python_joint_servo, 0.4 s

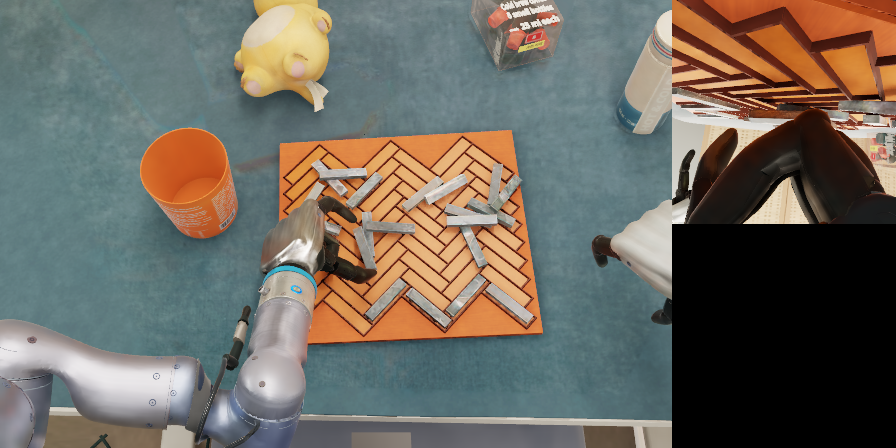R joints 30 -65 -6 -106 -79 55 -33, 302 -259 86, -22 27 -94, 77 64 0, 71, tips -38 86 122, -51 143 130, -52 80 88, -62 79 67, -76 79 55. L joints -41 -120 -27 -93 26 81 30, 367 40 39, 25 -83 -49, 94 33 -9, 72, tips 23 83 127, 39 143 134, 41 76 89, 54 80 72, 68 78 57. Camera -3 -3 862, 44 8 -90, 5 -100 -6
right.servo_j([0.516, -1.126, -0.100, -1.854, -1.377, 0.957, -0.568])
right.gripper.move(0.071)
right.move_thumb(-0.038, 0.086, 0.122)
right.move_index(-0.051, 0.143, 0.130)
right.move_middle(-0.052, 0.080, 0.088)
right.move_ring(-0.062, 0.079, 0.067)
right.move_little(-0.076, 0.079, 0.055)
left.servo_j([-0.716, -2.103, -0.467, -1.620, 0.447, 1.418, 0.525])
left.gripper.move(0.072)
left.move_thumb(0.023, 0.083, 0.127)
left.move_index(0.039, 0.143, 0.134)
left.move_middle(0.041, 0.076, 0.089)
left.move_ring(0.054, 0.080, 0.072)
left.move_little(0.068, 0.078, 0.057)

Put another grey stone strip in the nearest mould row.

right.gripper.move(0.077)
right.move_thumb(-0.038, 0.086, 0.121)
right.move_index(-0.051, 0.142, 0.131)
left.servo_j([-0.763, -2.121, -0.442, -1.547, 0.428, 1.415, 0.487])
left.gripper.move(0.076)
